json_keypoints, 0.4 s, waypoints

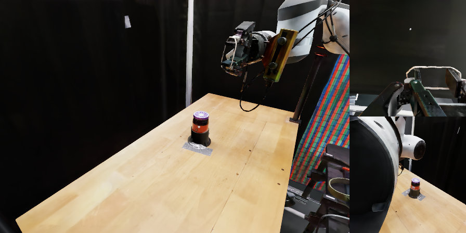R 519 266 409, 1 100 1, -8 -1 100, 41. Camera 350 671 473, 56 -68 -48, -77 -63 0
{"arm": {"points": [518.6, 145.9, 407.8, 521.6, 266.3, 378.7, 516.9, 265.6, 439.5]}}

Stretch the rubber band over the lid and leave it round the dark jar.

{"arm": {"points": [514.0, 149.2, 430.7, 515.3, 271.5, 449.9, 514.1, 247.6, 505.7]}}
